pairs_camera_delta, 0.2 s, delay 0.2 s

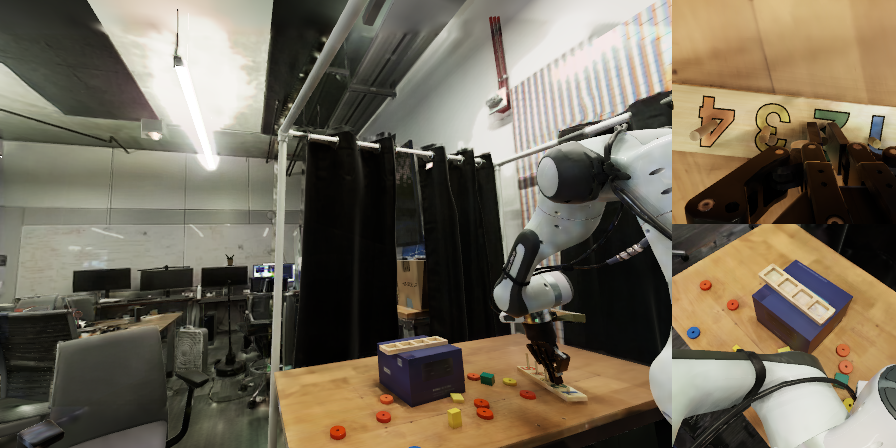R 626 439 773, 26 96 -13, 4 -15 -99, 7. Camera 395, -4 -99 14

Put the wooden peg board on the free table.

position x=-1 y=+6 z=-6 rotation rx=+0.5 ry=-1.0 rz=+0.9 grip=-7
